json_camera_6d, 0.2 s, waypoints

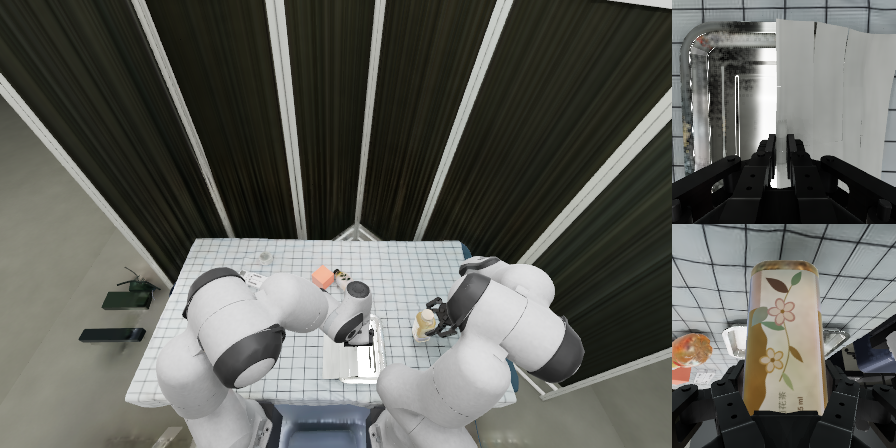R 329 367 1029, -78 52 36, 16 72 -68, 59. L 73 437 1035, 2 75 66, -100 3 1, 9. Camera 1138, 1 -67 -75
{"right": {"position": [0.329, 0.367, 1.029], "rotation": [0.608, 0.470, 0.640, 0.161, 0.716, -0.679], "gripper": 0.059}, "left": {"position": [0.073, 0.437, 1.035], "rotation": [0.012, 0.658, -0.753, -1.000, 0.026, 0.007], "gripper": 0.009}}

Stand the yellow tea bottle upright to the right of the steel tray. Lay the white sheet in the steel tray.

{"right": {"position": [0.322, 0.374, 1.051], "rotation": [0.525, 0.500, 0.689, 0.161, 0.736, -0.657], "gripper": 0.020}, "left": {"position": [0.147, 0.450, 1.061], "rotation": [0.017, 0.649, -0.761, -1.000, 0.004, -0.018], "gripper": 0.000}}
